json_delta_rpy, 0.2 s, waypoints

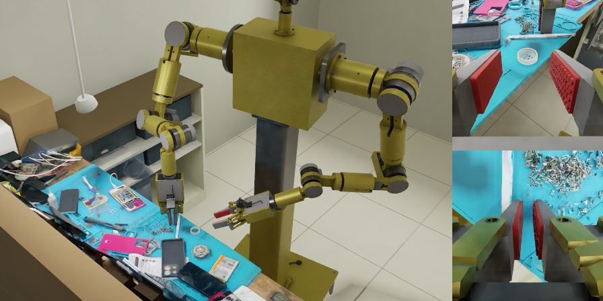R 400 -201 20, -1 -1 -100, 59 -81 0, 9. L 357 -38 65, 43 -80 -42, -88 -47 -1, 44. Base. Camera 1492 700 1283, -70 -43 -56, -53 85 0

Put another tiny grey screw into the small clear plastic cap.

{"right": {"position": {"x": 2.6, "y": 1.4, "z": 0.0}, "rotation": {"roll": -0.1, "pitch": 0.1, "yaw": -0.1}, "grip": 0.15}, "left": {"position": {"x": 0.0, "y": 0.1, "z": 0.0}, "rotation": {"roll": 0.1, "pitch": -0.1, "yaw": -0.1}, "grip": 0.55}}
